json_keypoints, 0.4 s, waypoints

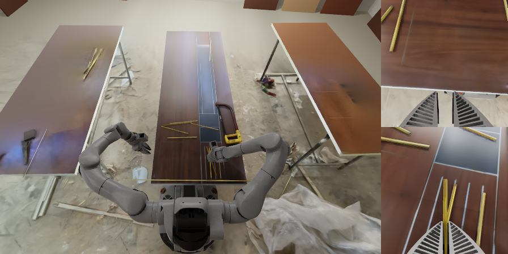R 481 -154 48, 40 8 -91, 23 -97 1, 6. L 508 299 77, 3 -42 -91, -100 -8 1, 25. Camera -179 18 1380, 57 -1 -82, 0 -100 2
{"right": {"points": [433.3, -164.1, 157.6, 477.6, -141.5, 47.6, 483.8, -167.1, 48.0]}, "left": {"points": [504.9, 350.1, 185.6, 485.8, 297.6, 77.0, 530.6, 301.2, 76.7]}}

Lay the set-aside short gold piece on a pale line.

{"right": {"points": [433.7, -183.7, 147.3, 482.0, -170.8, 37.8, 483.3, -190.7, 37.8]}, "left": {"points": [504.4, 349.5, 185.6, 485.0, 298.1, 76.4, 531.3, 301.6, 76.4]}}
